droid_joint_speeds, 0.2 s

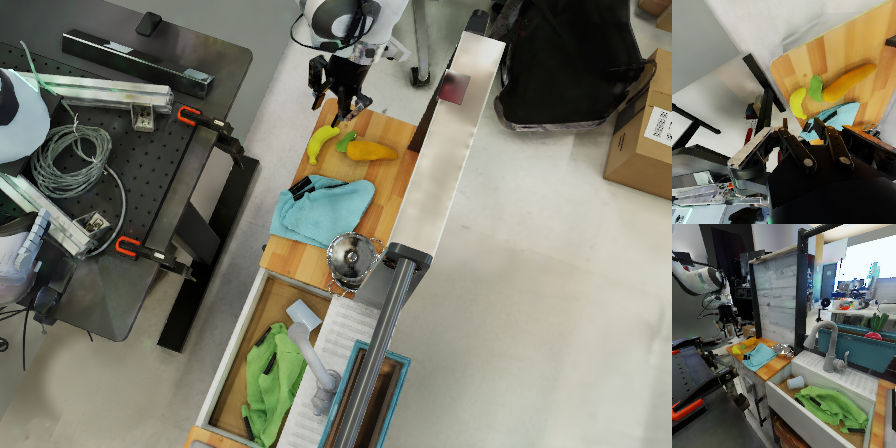R joints 38 52 -4 -93 -13 122 156, 498 271 97, -18 -41 -89, 92 -38 -1, 46. Camera 704 -201 1215, -9 23 -97, 93 38 0

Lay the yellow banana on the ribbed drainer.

[0.06, 0.08, -0.07, 0.08, 0.11, -0.03, 0.01, 0.46]
